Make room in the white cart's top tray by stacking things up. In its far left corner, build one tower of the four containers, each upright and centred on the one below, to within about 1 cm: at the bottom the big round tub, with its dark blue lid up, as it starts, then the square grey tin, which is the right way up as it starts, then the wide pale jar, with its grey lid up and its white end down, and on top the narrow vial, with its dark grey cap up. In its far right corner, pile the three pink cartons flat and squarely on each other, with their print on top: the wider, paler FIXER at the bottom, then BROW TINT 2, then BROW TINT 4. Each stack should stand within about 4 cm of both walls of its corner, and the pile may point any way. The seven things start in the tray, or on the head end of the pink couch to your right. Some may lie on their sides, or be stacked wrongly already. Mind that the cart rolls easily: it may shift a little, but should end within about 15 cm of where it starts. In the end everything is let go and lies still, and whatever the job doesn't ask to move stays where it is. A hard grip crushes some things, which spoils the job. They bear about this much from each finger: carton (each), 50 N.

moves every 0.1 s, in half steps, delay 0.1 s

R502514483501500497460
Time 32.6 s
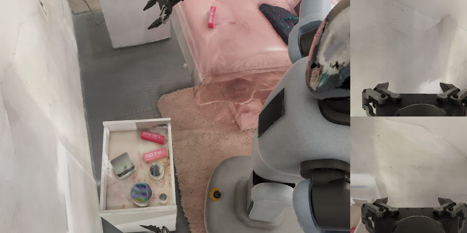C562 R468706463422560481479503598103e616659465 L466707264412529538540500592104e618713231

R505526468501500497460
R513554432501496493460
R516574409501496490479
R519586389502494487491
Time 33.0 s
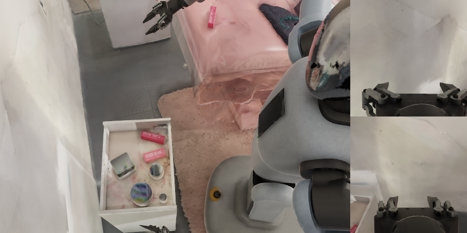C562 R469712455424562483479502598058e616659465 L466707264412529538540500592104e618713231

R520588382502494487500
R522590381503494485500
R524592382504494482500
R524590385504494482500
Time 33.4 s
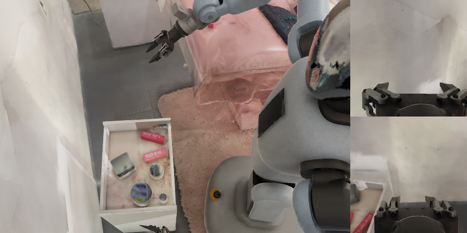C562 R471730433430569483478502597053e607652467 L466707264412529538540500592104e618713231

R526592385506492481500
R526594388506492481500
R526594385506494481500e353474480
R526594388506494481500e352498471
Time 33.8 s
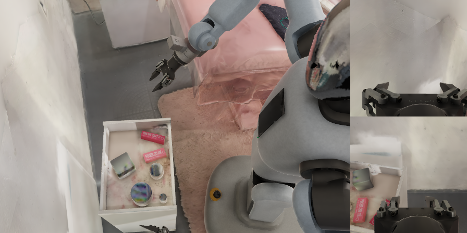C562 R475748411439578484475501597053e581639466 L466707264412529538540500592104e618713231

R524590385504494482500
R522588390505494484500
R520588391505494484500
R519590394505496484500
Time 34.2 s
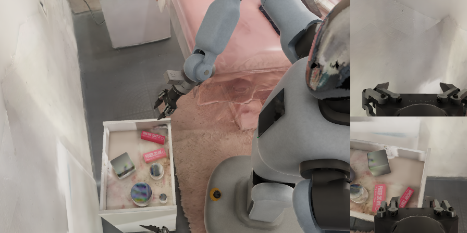C562 R479766388450585485472500596053e552642457 L466707264412529538540500592104e618713231

R515590394504496486500
R511582407503496489500
R507574421502498492500
R497556449
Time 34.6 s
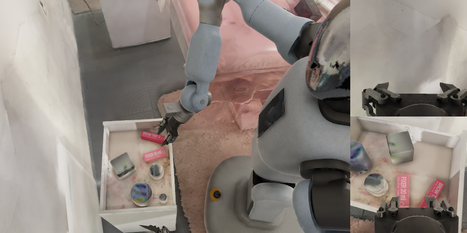C562 R482781369458590486469501595053e532652444 L466707264412529538540500592104e618713231

R495542471503500496500
R493522492e479506475
R495506496e488496486
R497500504
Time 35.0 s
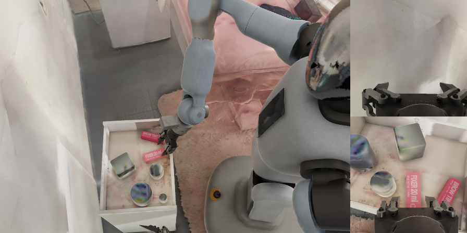C562 R482790361460591487469500595053e525659435 L466707264412529538540500592104e618713231

R498500505
hold
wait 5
R492518498500500500509
R484536495500500500509
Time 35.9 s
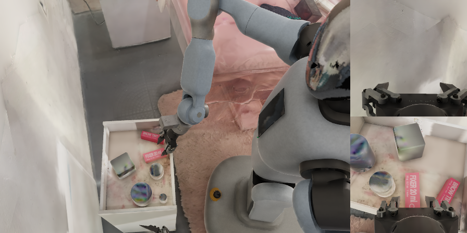C562 R481790362460591487469500595054e524659434 L466707264412529538540500592104e618713231

R478552494500500500506
R473560492e473526455
R477548495e473514455
R482534501
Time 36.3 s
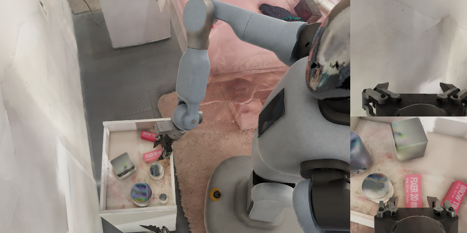C562 R477799360460591486469501595061e521663429 L466707264412529538540500592104e618713231

R492520502500500500462
R500510500500500500462
R504504498500500500473e489490483
R504502498500500500490e489490483
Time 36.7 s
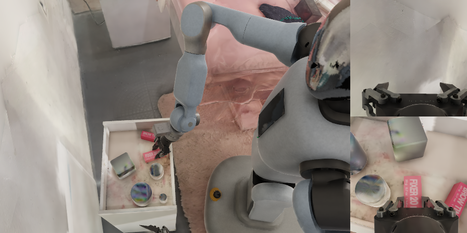C562 R475803361460591487469500595032e519665426 L466707264412529538540500592104e618713231

R504502498502498499493
R504502498502498499493
R504502500500498500493
R504502498
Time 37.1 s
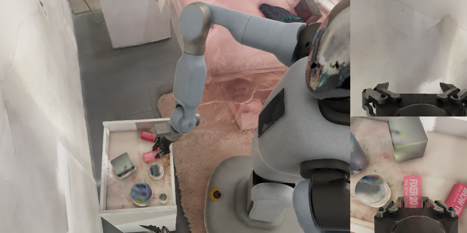C562 R475803360460591487469500595031e518664424 L466707264412529538540500592104e618713231

R504502498
R504502500
hold
R502484499
R502468499
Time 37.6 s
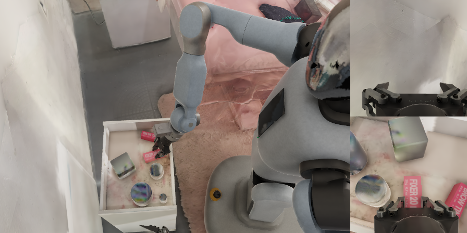C562 R475803360460591487469500595031e518663424 L466707264412529538540500592104e618713231

R490434503500508500490
R481410506500516500490
R442406515497526504490e506440515
R411418533497534504490e506454511
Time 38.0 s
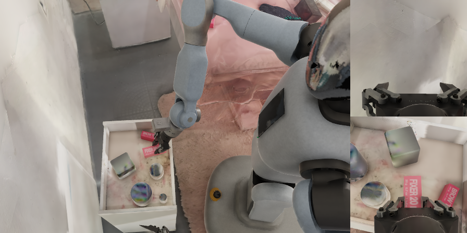C562 R474791362461591491477500597031e519656427 L466707264412529538540500592104e618713231

R380450552500540504490
R368476558500542504490
R375510559500540504490
R382532555500538504490
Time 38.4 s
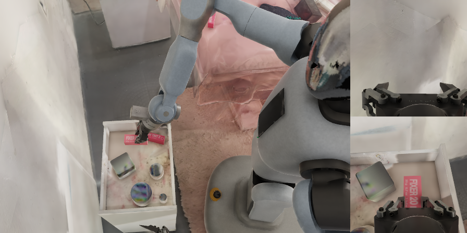C562 R453784372459591502504500600031e518653426 L466707264412529538540500592104e618713231

R422556540501530502490
R453566523499524503490
R482556510499514503490
R490538503501506502490
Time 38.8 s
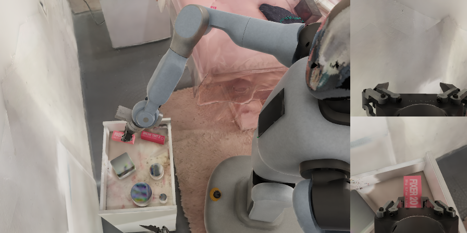C562 R441796379459591510523500597031e515664419 L466707264412529538540500592104e618713231

R489514501
R492502502
R492496502
R494496501
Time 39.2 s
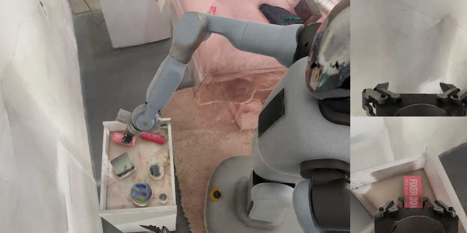C562 R440799379459591511525500597031e515668417 L466707264412529538540500592104e618713231

R494496501
R496496500
R496496500
R496496500
hold
R497508499
R498518501
R501522502
R501520502
R499512503500498500524
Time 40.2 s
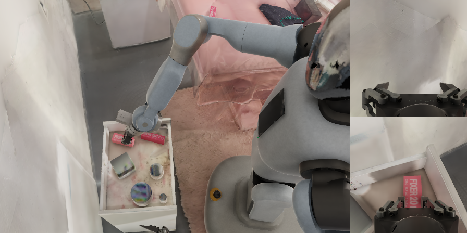C562 R439802379459590510525500597031e515670416 L466707264412529538540500592104e618713231

R501506502500498500524
R504504503502500499517
R504504503
R505504502
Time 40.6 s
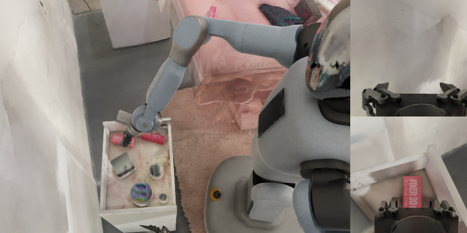C562 R439802379458590510524500597053e515670416 L466707264412529538540500592104e618713231

R505504502
R503504501
hold
hold
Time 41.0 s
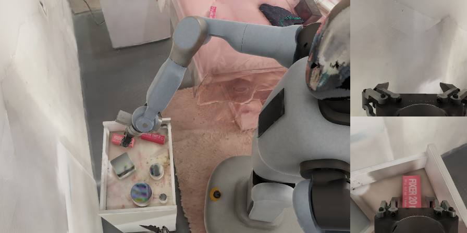C562 R439803379458590510524500597053e515670416 L466707264412529538540500592104e618713231

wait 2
R511480499
R520462496
R555448493500500504500
R589444492499500507500
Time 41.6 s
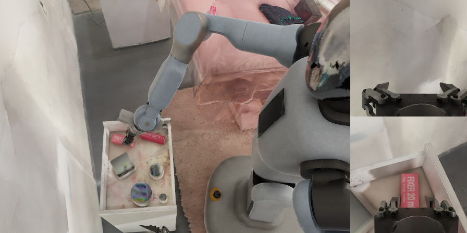C562 R442798380458590512526499597053e516667419 L466707264412529538540500592104e618713231

R627462490499496507500
R639474492500496509500
R636488494499498507500e513480525
R622494495498498505500e507488512
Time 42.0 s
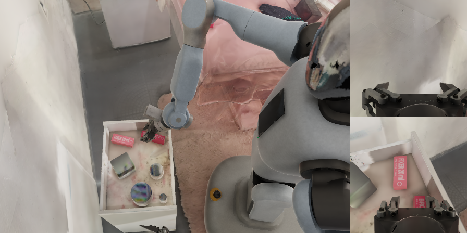C562 R462791380452587513526500597053e520661429 L466707264412529538540500592104e618713231

R572502499
R541516500501498502500
R510510501
R508506498
